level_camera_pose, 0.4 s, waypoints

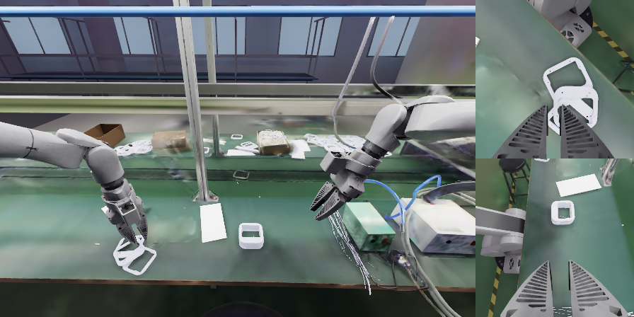R 260 467 454, -41 91 -1, -1 0 100, 33. L -346 588 444, 6 100 -1, -72 4 -69, 23. Base. Camera 627, 0 50 86, 100 0 0
R565617363459591499499500600033 L413647361506600499428504431023 B500500500

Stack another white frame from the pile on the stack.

L413648361506600499428503431023
